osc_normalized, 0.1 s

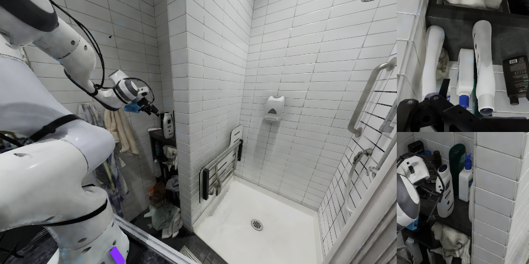R 594 295 351, 64 -9 -76, 13 99 -1, 88. Camera -87 -360 544, 86 38 -34, 41 -91 0

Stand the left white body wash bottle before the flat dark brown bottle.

[0.007, 0.001, 0.001, 0.000, 0.000, 0.000, -1.00]
